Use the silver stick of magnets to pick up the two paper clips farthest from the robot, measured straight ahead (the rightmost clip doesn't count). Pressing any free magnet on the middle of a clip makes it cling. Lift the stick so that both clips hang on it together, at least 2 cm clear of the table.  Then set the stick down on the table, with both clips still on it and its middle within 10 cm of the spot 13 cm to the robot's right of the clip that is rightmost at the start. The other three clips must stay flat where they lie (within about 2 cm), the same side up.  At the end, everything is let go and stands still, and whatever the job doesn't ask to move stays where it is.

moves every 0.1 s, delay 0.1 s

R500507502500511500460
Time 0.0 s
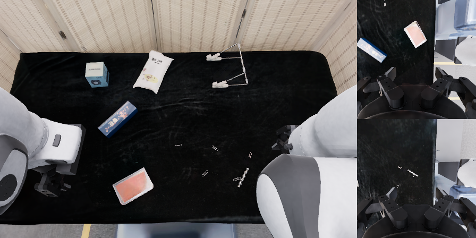C566 R557632278502600501499501400085e553550158 L432637279498600496497496400085e429549163

R501514503500521500460
R501524506500528500460
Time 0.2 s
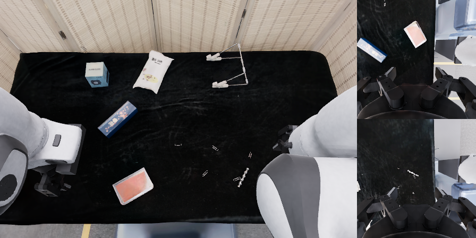C566 R557635278502600501483501401073e552550159 L432637279498600496497496400085e429549163

R501529508500531500460
R501536509500534500465
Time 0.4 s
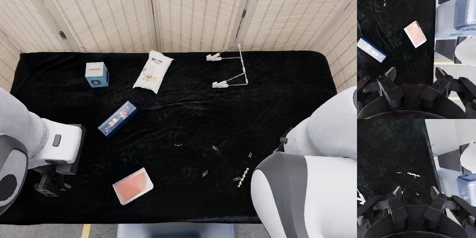C566 R557641279501600500460501408056e549548163 L432637279498600496497496400085e429549163

R502540510501536500474
R502543511501538500483
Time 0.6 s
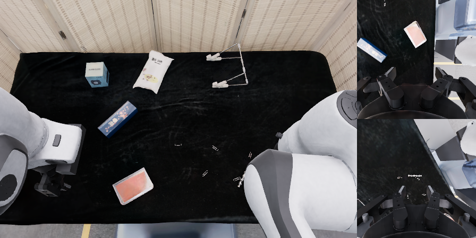C566 R558649281501600500437501423039e547547168 L432637279498600496497496400085e429549163

R502542511500539500491
R501543511500539500500
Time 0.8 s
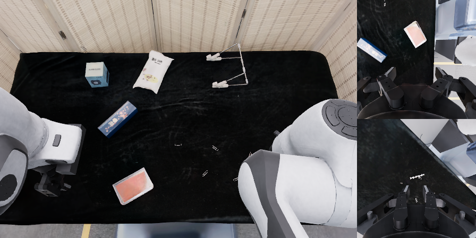C566 R558658283501600500417501445030e546545175 L432637279498600496497496400085e429549163

R502543512501539500500
R502543511501538500500
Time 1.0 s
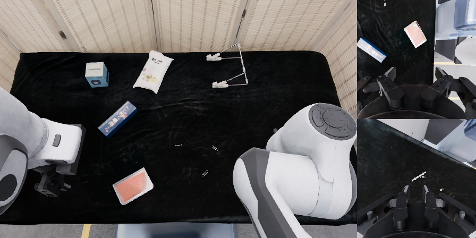C566 R558664285501600500406501465030e545543182 L432637279498600496497496400085e429549163

R502542511500537500500
R501542511500535500500
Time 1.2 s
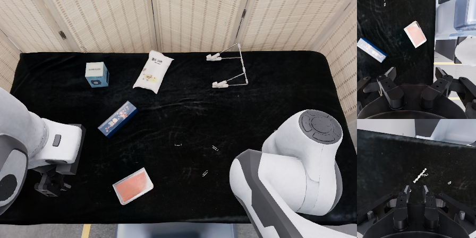C566 R559675287500600500400500500030e547542194 L432637279498600496497496400085e429549163

R501542511500533500500
R501537509500529500500
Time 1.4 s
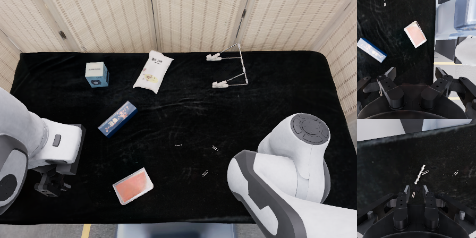C566 R559684288500600500403500525030e550543204 L432637279498600496497496400085e429549163

R502532508500526500500
R501522505501515500500
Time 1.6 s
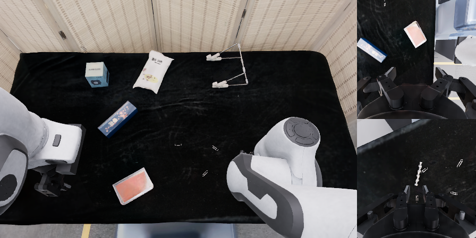C566 R559691290499600499410500544030e554544212 L432637279498600496497496400085e429549163

R500518503501505499500
R500509502
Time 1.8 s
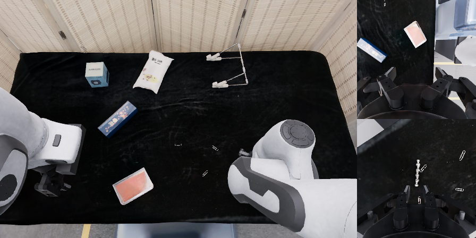C566 R559695290499600500412499548030e557545216 L432637279498600496497496400085e429549163

R501503501
hold
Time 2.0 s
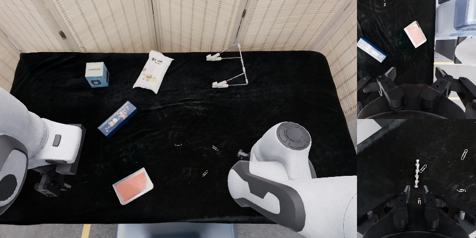C566 R559696291500600500412500548030e557545218 L432637279498600496497496400085e429549163

hold
hold
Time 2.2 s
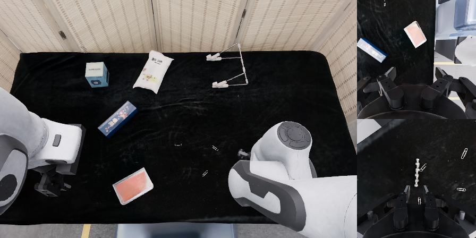C566 R559695291500600500412500548030e558545218 L432637279498600496497496400085e429549163

hold
R498512497
R495525494
R495530495
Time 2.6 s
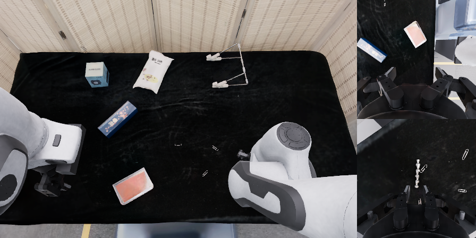C566 R559699289500600500412500548030e558547221 L432637279498600496497496400085e429549163

R498526498
R501515501
